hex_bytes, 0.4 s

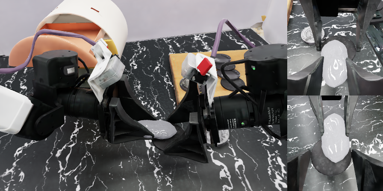R 34 329 246, -94 29 15, 17 3 98, 69. L -9 321 259, 99 12 -13, -12 -5 -99, 36. Camera 433, -4 68 73, 100 6 0

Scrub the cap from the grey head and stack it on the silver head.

8007F68007FE7F97F662F8117FA7FB800800800BBA
